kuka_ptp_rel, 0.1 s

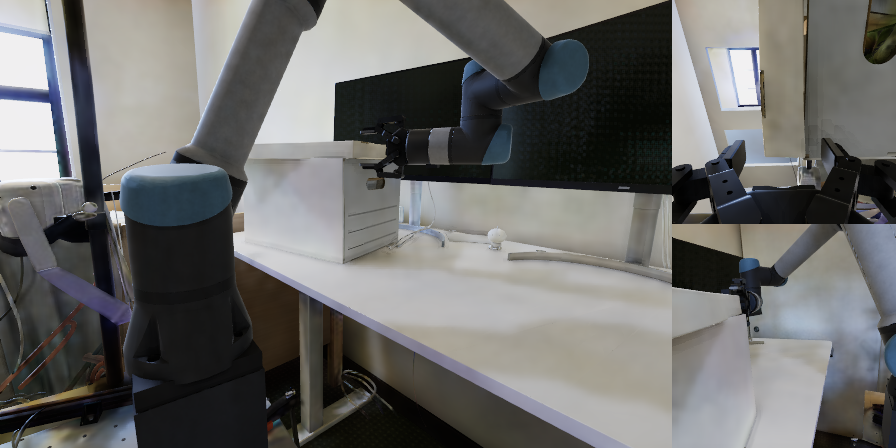R joints -197 -65 91 -28 -44 -89, 436 196 283, -46 89 -1, 0 -1 -100, 66. Camera -57 -426 252, 54 82 -19, 84 -55 0

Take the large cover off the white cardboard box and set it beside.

PTP_REL {A1 0.24, A2 -0.22, A3 0.27, A4 -0.16, A5 0.24, A6 0.10}
GRIP(62.9)
